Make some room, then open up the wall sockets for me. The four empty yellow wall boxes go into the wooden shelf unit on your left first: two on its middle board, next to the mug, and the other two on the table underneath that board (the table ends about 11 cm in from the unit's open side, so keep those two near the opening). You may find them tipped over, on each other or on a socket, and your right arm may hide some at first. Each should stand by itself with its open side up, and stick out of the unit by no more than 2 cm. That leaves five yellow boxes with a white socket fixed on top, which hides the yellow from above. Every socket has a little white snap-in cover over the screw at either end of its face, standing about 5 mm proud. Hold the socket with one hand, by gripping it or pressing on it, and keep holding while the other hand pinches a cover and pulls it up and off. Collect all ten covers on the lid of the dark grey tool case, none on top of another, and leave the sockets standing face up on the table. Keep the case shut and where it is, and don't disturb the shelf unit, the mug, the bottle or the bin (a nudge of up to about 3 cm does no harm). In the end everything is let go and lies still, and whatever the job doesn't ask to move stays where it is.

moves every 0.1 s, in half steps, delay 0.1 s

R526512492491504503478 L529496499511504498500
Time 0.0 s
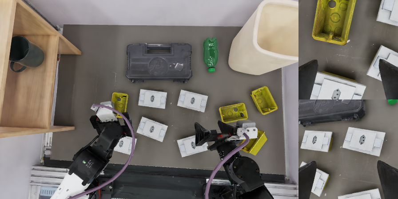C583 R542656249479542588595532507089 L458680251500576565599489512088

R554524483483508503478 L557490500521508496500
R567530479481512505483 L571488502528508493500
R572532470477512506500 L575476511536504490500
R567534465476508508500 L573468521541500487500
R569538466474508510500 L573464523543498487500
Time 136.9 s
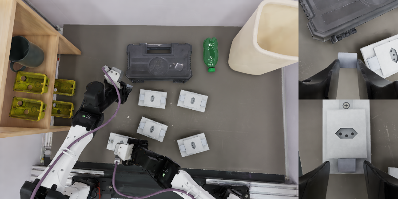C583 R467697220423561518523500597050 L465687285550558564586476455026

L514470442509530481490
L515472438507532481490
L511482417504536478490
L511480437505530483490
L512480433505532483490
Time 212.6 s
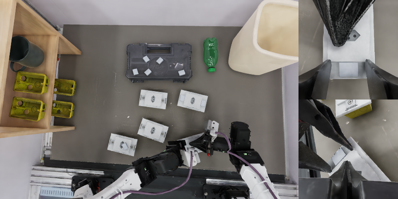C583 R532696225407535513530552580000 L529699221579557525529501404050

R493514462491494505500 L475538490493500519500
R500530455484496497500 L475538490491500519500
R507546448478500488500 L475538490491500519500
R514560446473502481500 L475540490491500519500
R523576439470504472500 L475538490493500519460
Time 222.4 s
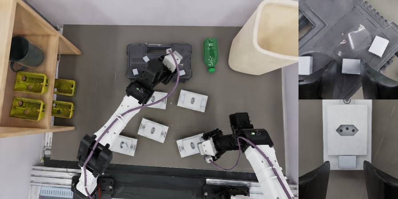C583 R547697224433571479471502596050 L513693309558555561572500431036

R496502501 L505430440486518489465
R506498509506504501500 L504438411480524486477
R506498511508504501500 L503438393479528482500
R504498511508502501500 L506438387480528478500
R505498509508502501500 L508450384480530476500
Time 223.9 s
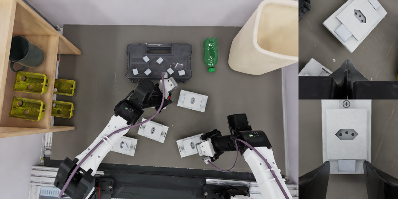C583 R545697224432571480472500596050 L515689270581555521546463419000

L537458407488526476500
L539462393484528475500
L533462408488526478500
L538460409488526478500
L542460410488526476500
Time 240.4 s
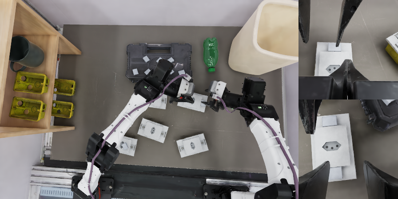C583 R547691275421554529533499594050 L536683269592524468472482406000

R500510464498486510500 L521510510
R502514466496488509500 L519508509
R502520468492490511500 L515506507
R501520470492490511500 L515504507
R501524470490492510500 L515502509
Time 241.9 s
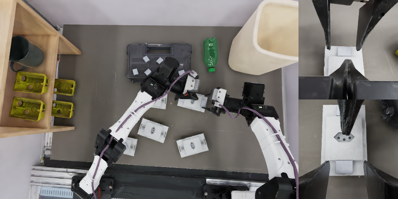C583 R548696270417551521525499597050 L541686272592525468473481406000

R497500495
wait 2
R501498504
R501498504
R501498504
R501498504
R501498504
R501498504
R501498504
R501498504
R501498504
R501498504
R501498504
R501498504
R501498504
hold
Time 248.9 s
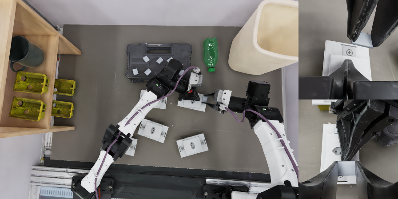C583 R545686272412541524522490597026 L545697274592525470480462410000

R505542495489502496490 L483594483481494525500
R505540495489502496490 L483594483481494525500
R505532495492502497490 L483594483481494525500
R505520495495502495490 L483594483481494525500
R505512495 L483594483481494525500
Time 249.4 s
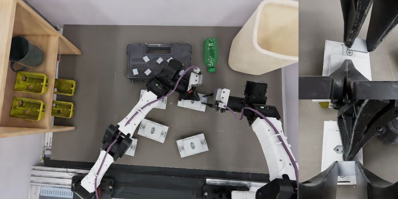C583 R545690272412542522522495597026 L545697274592525470480462410000

R503508496 L483594483481494525500
R503506496 L483594483481494525500
R502504498 L483594483481494525500
L483594483481494525500
L483594483481494525500
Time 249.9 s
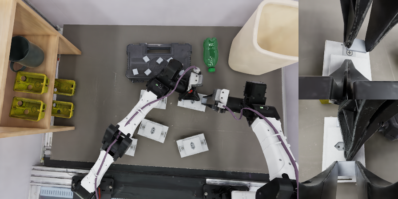C583 R546692271413544522523496597026 L545697274592525470480462410000

L483594483481494525500
R498496500 L483594483481494525500
R498496500 L483594483481494525500
R498496500 L483594483481494525500
R498496500 L483594483481494525500
R498496500 L486564485484494520500
R498496500 L488534488489496514500
R498496500 L490522488492496513500
L492494490495498507500
L493464493498500502500
L495452495500500500500
L495440495500500502540
L492428497500500500540
L484410501516498503540
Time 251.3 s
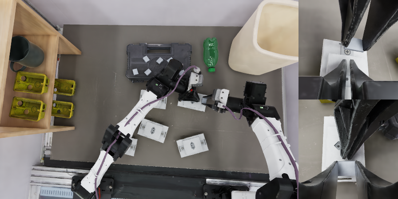C583 R546692271413544522523496597026 L545696273592526469481460410022

L471402503528498503512
R496474522500508500490 L450412505544502506509
R495452542498516500490 L433416508554504506500
R494450546500516498490 L440424508548506502500
R483450570505518497490 L437450511546506504500
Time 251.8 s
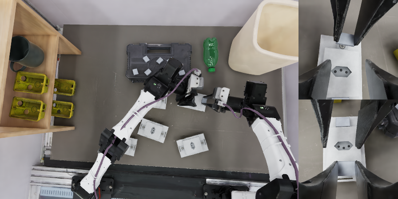C583 R546691272414545524526500596026 L540691272589536472483469406050

R472460588505520495490 L440470518546508504500
R466470598505522495490 L441490512542508505500
R462482609503524494490 L454498510540510505500
R464500611499528494490 L466498510538510503500
R466510610495528493490 L478492512538510501500
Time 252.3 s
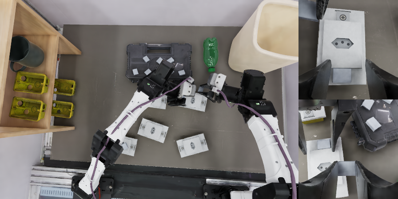C583 R540683284417546532536498593026 L531696273585547475480485403050

R466508612497530493490 L482486511531506499500
R466502614499530494490 L486482512520504500500
R468500610501530496490 L490478510514502499500
R466504610501530496490 L492472509511500496500
R464506609499530496490 L493472507509500497500
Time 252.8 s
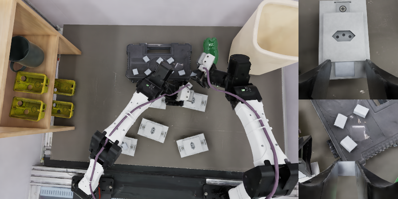C583 R533684300424550541548501587026 L529698273583550477476496403050

R467508608499528494490 L493472507509500497500
R469520596499526494490 L493472507507500497500
R477534575497524495490 L493472505505498497500
R483544560495522495490 L495472503
R489542553495520495490 L500472502
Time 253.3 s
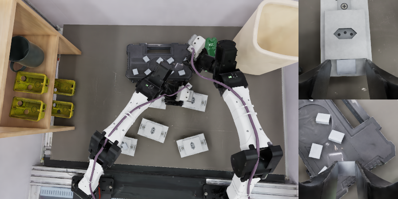C583 R526685315431552551559500581026 L528698274583551479476498403050

R490532547499516496490 L506476503503500494500
R494526535501512496490 L506490501
R495526526501510496490 L506498499
R496528524503508496490 L506500499
R496530524503508496490 L504500499
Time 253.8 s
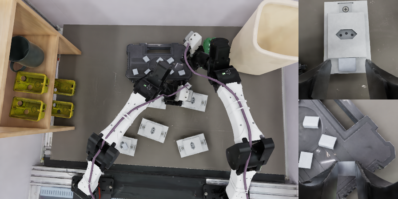C583 R525689319435554553565502576026 L528695274584551480477500403050

R494532523505506497490 L505502497
R494536523504506499490 L503502496
R494532523504504499490 L503502496
R494532521504504499490 L501504494
R495532519505504497514 L501504494
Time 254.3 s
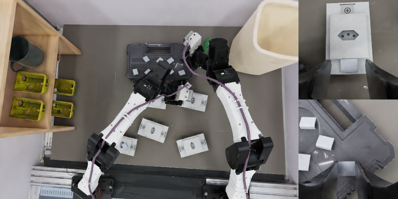C583 R525690320437555554566502575026 L528695275584550481477501403050

R495528517505502497510 L501504496
R495528517505502497509
R495528515
R496526513
R498516510
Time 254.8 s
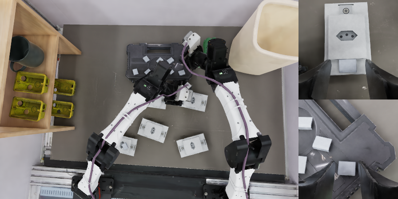C583 R525693321437555555567502574035 L528695274584550480477500403050

R499502508
R501494504
R501492504
R500494502
R500494500
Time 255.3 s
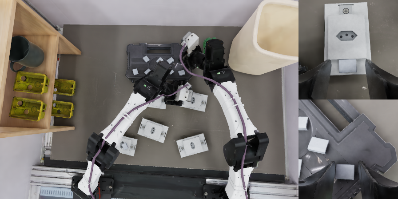C583 R524695322438555556567500574035 L528695274584550480477500403050

R500494500
R500496500
R500494500
R500496500
R500494500
R500496500
R500496500
R500496500
R500496500
R500496500
R500496500
R500496500
R500496500
R500496500
R500496500
R500496500
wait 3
R500474500 L500504500500498500500
R500448500499498504500 L498506502500494500500
R508434475496494511500 L498508502
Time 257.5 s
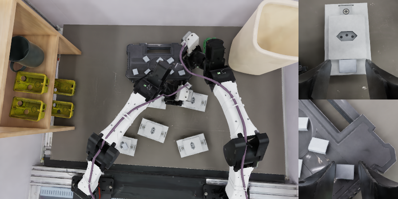C583 R524693323438555556567500574035 L528695274584550480477500403050

R515438448491488519500 L498508502
R517458430484486522500 L497496504
R525462415486486524465 L499490504
R528468410487486526465 L497492504
R524480401489486527477 L498492502
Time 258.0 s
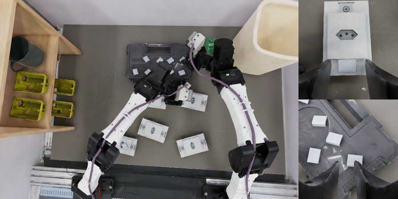C583 R526687314431553550562509578012 L528697274585549480478499403050

R517480405493484529500 L498494502
R514478407497484530500 L497494504
R514476407497484530500 L499492506
R513478405499484528500 L499496506
R511476402499486528500 L499500504
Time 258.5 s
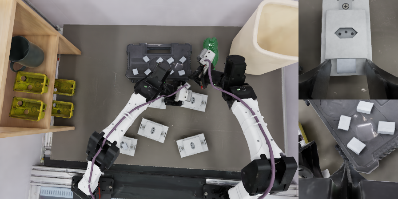C583 R531688296421547540555524580000 L528699274585549480478498402050

R507480402499486528500 L497506504
R499494402497484528500 L498510502
R492506407497484528500 L496516501
R490512421495486526500 L496518501
R486524443496488522500 L496524501
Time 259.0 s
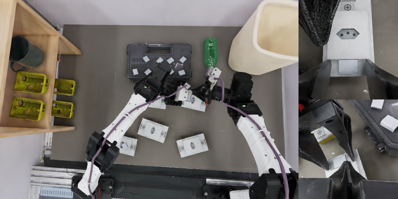C583 R532689279413538532545533583000 L529699275586548481479500402050

R485528469499492518500 L494532499
R487526483501494514500 L494532499
R486534487500496510500 L492532499499500508500
R490534486497496508500 L486536498496498513500
R493534482493498507500 L481542495493496517500
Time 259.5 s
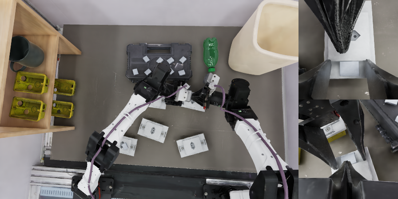C583 R530692276410532531541533585000 L529699275587547482478502402050

R500544476486502501500 L481542495493496517500
R505558470478504498500 L483542495493496517500
R512572466471508493500 L483540495493496517500
R516584466466512488500 L483540495493496515500
R520602457460514485500 L482540497495496515460
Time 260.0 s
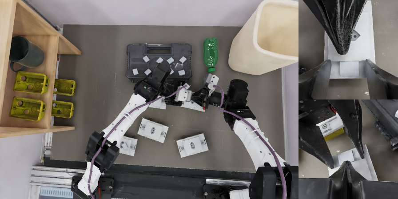C583 R531695276411533531542534584000 L529699275586547482478502402050

R523614449454516482500 L482540497495496515460
R519598453462512487500 L484538497495496515460
R517590452464510487500 L484538499497496516475
R517590452464510487500 L486536501498496514475
R517590452464510487500 L486536501498498512475
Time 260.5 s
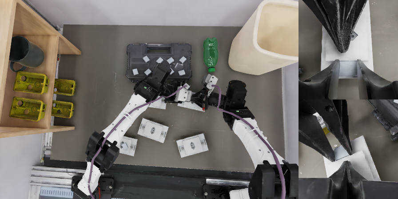C583 R532698275412536532545537581000 L529699274586547481478500402026

R517588452464510487500 L491510503501500506490
R517590452464510487500 L497488506504500503490
R517590452464510487500 L497486506
R517590452464510487500 L501470506505502497490
R516590454464510487500 L503458509506502491490
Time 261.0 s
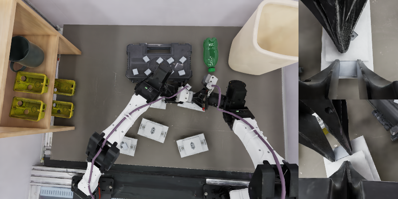C583 R531698275412536532545537581000 L529699274585550482479500402026

R516590454464510487500 L505452509506504489490
R518590454464510487500 L506444509506504487490
R518588454464510487500 L508436510509504485490
R518590454464510487500 L510432510509506483490
R518590454464510487500 L512426510509506481490
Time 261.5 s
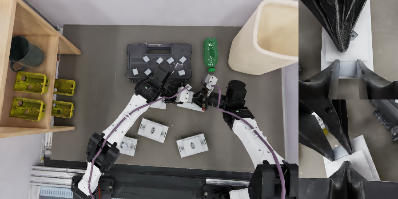C583 R531698275412536531545537581000 L528699274584551482479500402026

R516590454464510487500 L514420511510506479490
R518590454464510487500 L516414511510506477490
R518590454464510487500 L518408511512506476490
R518590454464512487500 L518408513512506476490
R518590454464510487500 L518410513512506476490
R518590454464510487500 L518410513512506476490
R518590454464512487500 L518410513512506476490
R518590454464510487500 L518408513512506476490
R518590454464510487500 L518410513512506476490
R518590454466510488500 L518412511512506476490
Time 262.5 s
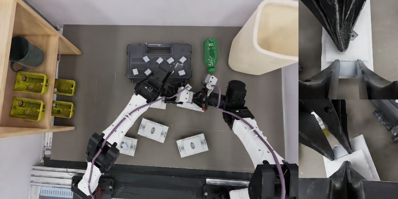C583 R531698275412536531545537581000 L528698274584551482478500402026

R518588454466510488500 L517422509510506477490
R516590454464510487500 L509456497504506487490
R518590454464510487500 L503496492497504495490
R518588454466510488500 L500530490491502505490
R518590454466510488500 L497540491491500506490
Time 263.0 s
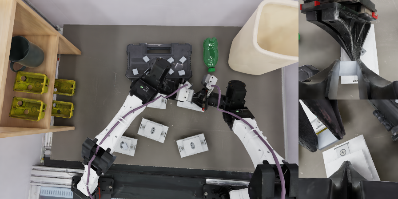C583 R531698275412536531545537581000 L531682276590541483476512404026

R518590454464510487500 L497540493490500508490
R516590454464510487500 L497540493492500509490
R518590454466510488500 L497538495492500509490
R516590454466510488500 L497534495493500507490
R518590454464510487500 L498526498495500505490
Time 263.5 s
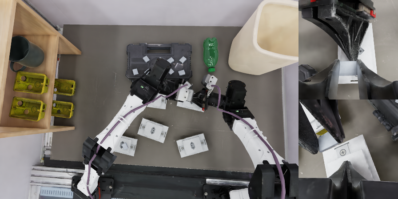C583 R531698275412536531545537581000 L531685276589542482476509403026

R518588454464510487500 L500510500
R518590454466510488500
R518590454466510488500 L502494502
R516588454466510488500 L501494504
R518590454464510487500 L501494504
